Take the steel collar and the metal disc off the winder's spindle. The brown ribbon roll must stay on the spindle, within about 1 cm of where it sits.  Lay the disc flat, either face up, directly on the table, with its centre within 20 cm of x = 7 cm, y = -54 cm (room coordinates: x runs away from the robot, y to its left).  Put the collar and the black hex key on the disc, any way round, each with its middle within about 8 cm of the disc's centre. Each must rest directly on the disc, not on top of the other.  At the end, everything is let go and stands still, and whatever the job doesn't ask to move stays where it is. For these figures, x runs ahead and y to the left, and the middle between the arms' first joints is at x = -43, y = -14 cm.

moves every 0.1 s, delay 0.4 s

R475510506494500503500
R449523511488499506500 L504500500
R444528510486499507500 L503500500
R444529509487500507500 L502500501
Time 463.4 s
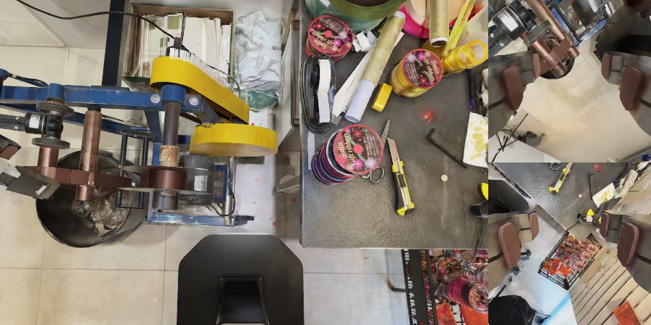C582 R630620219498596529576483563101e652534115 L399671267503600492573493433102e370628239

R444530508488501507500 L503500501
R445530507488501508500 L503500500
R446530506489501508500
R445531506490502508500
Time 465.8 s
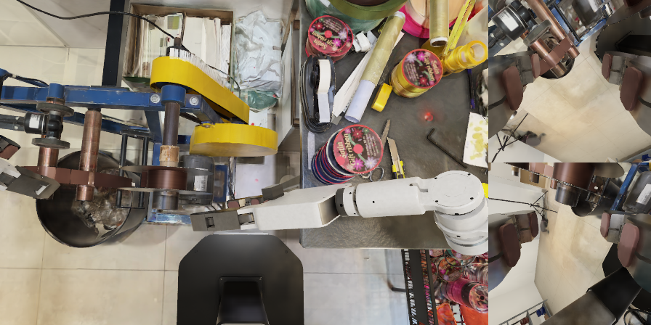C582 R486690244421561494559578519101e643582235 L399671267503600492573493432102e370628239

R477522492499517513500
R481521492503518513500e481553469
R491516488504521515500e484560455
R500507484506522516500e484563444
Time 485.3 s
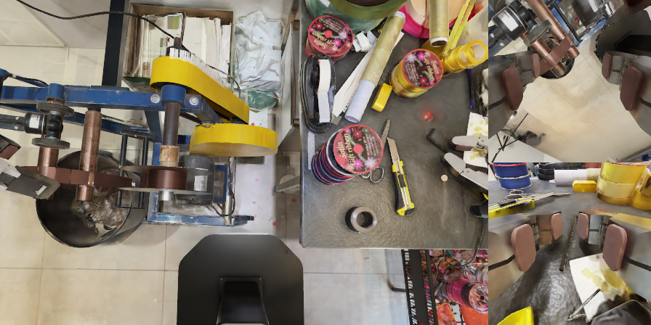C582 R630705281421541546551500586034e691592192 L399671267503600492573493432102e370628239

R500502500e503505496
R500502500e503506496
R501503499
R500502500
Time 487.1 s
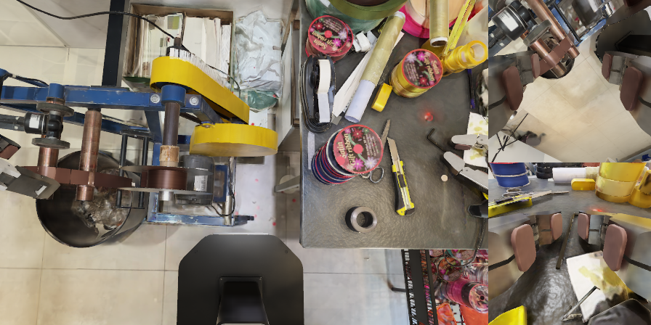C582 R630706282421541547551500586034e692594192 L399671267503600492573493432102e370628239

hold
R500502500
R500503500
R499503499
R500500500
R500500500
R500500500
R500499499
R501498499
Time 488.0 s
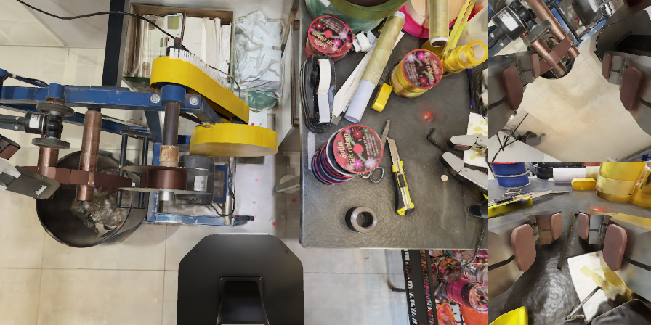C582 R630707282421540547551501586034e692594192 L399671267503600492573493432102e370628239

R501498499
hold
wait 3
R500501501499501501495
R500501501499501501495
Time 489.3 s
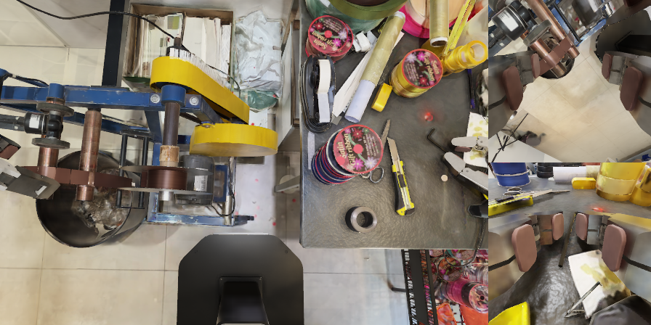C582 R631707281421541547551500586029e692594192 L399671267503600492573493432102e370628239

Re503503495
Re503503494
R501501500500500500496
R499500500500500500495
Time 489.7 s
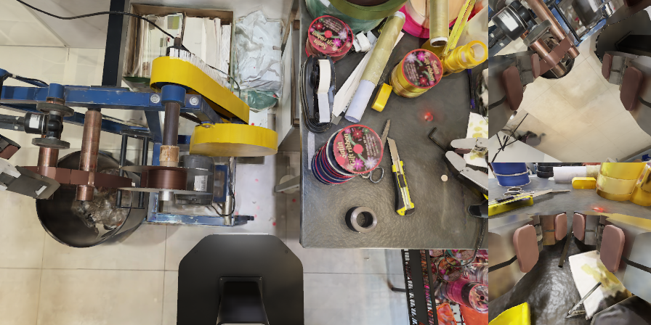C582 R630707281421541547551501586022e692594192 L399671267503600492573493432102e370628239

hold
hold
R499500501
hold
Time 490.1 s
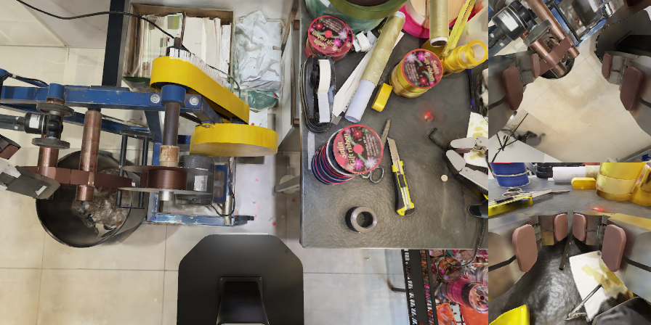C582 R630707282422541547552501586018e693594191 L399671267503600492573493432102e370628239

hold
hold
hold
hold
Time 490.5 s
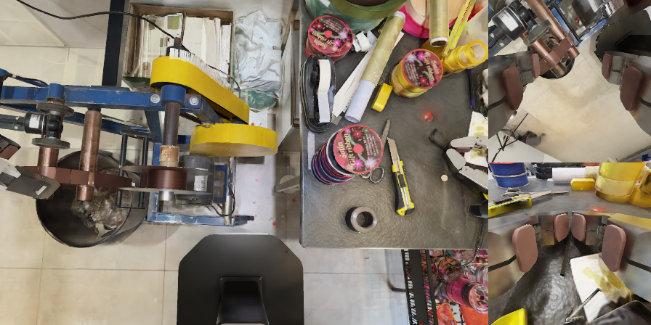C582 R630706282421540547552500586016e693594190 L399671267503600492573493432102e370628239

R500499500
R500497499
R499494499
R500491500
R500487499
R500484498
R499484494
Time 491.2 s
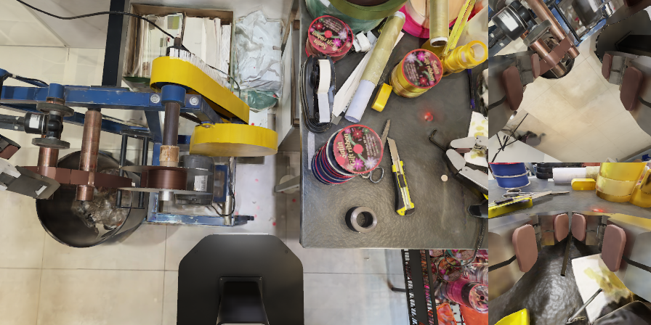C582 R630706282422541547552501586016e693593189 L399671267503600492573493432102e370628239

R497485490
R499491494
R500496500
hold
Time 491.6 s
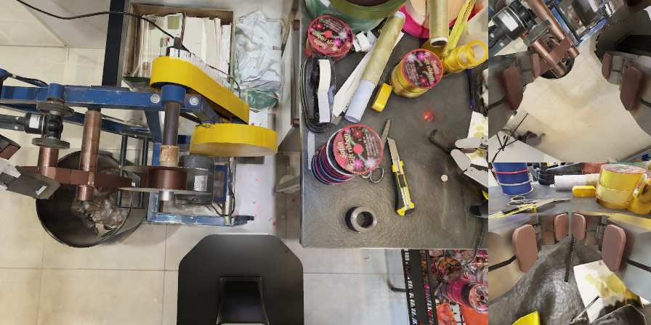C582 R629700280421541547551501586016e694590185 L399671267503600492573493432102e370628239

hold
hold
R503504505500501500511
R506508509500502500511
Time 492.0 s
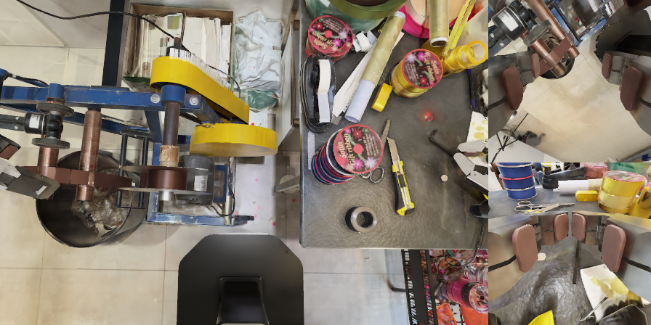C582 R629698278422541547551501586016e695588182 L399671267503600492573493432102e370628239

R505512507500502500506
R503514506500501500507
R501513503
R500511501
R500509500
R500507499
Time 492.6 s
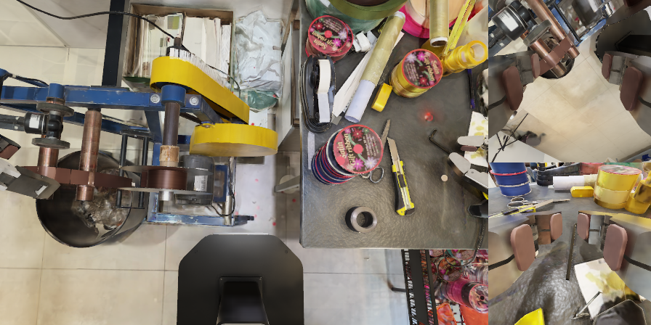C582 R631702281423541549554501584031e694590185 L399671267503600492573493432102e370628239

R499504499
R499502500
R499501501500500500495
R499501500500500500495
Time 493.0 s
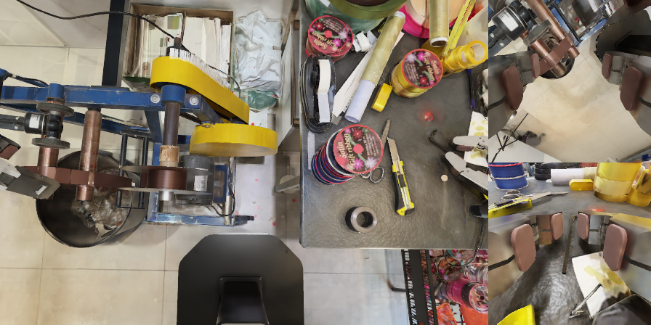C582 R631706281423541549554501584031e693593188 L399671267503600492573493432102e370628239

Re503503495
R500500501e503503495
R501501500
hold
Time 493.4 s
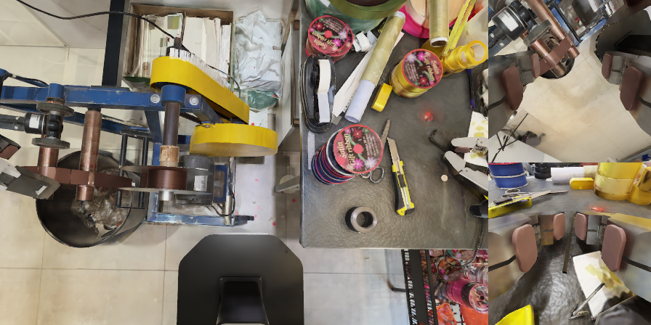C582 R630706281423541549554501584025e693594188 L399671267503600492573493432102e370628239

R500500501500500500495
R500500501500500500495
R499500500
hold
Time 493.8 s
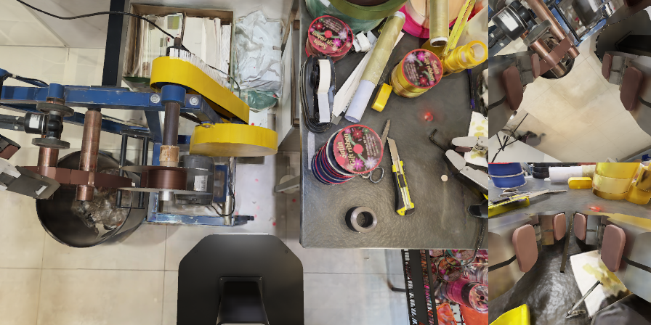C582 R631707282423540549554501584024e694594188 L399671267503600492573493432102e370628239

hold
R499500500
R499500501
hold
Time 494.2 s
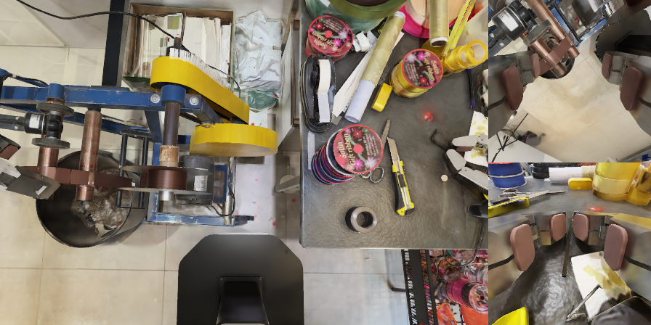C582 R631706283423540549554501584018e694594188 L399671267503600492573493432102e370628239

R499500500500500500496
hold
hold
Re502503496
Re502503496
